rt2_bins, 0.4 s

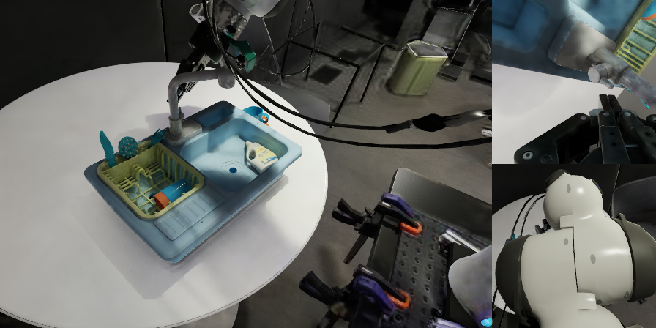R 699 7 173, 17 68 -72, -36 72 60, 0. Camera 319 436 547, 29 -65 -70, -86 -49 10

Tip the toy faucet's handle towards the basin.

0 118 128 126 128 128 129 254
